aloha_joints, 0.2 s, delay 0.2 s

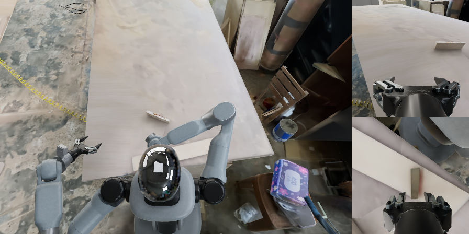R joints -134 -77 109 127 -11 18 -71, 241 74 848, 13 13 -98, -69 72 1, 49. L joints 137 -49 -111 -123 -58 31 47, 297 431 939, 73 -35 -59, -41 -91 3, 101. Camera -92 -43 1996, 46 -1 -89, 1 -100 1
[2.394, -0.848, -1.935, -2.146, -1.021, 0.536, 0.812, 1.00, -2.342, -1.348, 1.897, 2.215, -0.185, 0.320, -1.239, 0.48]

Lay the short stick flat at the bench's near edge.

[2.394, -0.848, -1.935, -2.146, -1.021, 0.536, 0.812, 1.00, -2.322, -1.359, 1.850, 2.215, -0.203, 0.303, -1.193, 0.46]
